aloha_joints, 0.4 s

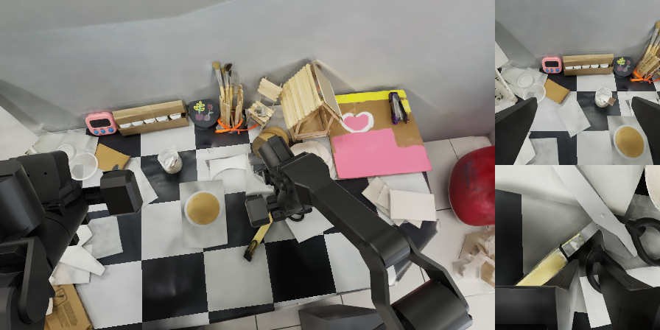R joints 20 109 72 -53 0 13, 313 -111 16, 0 1 -100, 14 -99 -1, 17. L joints 1 69 74 -44 1 0, 351 230 281, 77 -1 -63, 0 -100 2, 86. Camera 149 4 750, 37 -5 -93, -13 -99 0
[0.009, 1.212, 1.300, -0.776, 0.025, -0.008, 1.00, 0.355, 1.897, 1.249, -0.923, -0.007, 0.219, 0.20]

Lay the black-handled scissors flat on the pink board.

[0.009, 1.212, 1.300, -0.776, 0.025, -0.008, 1.00, 0.355, 1.897, 1.249, -0.923, -0.007, 0.216, 0.00]
